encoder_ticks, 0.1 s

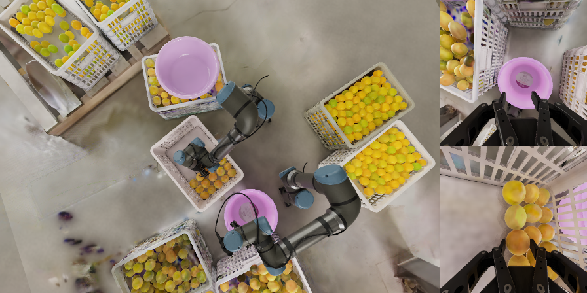R joints -67 -118 -105 -56 122 -174, 506 -84 54, -34 44 -83, -17 84 51, 60. L joints -84 -85 -91 -102 107 -13, 424 290 369, -12 27 -95, 28 -91 -30, 62. Camera 403 -102 1473, -4 -7 -100, -93 37 1
1284,710,858,1413,3430,64,60,1088,1085,1017,889,3268,1898,62

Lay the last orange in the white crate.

1274,722,870,1387,3430,54,60,1088,1085,1017,889,3268,1898,62
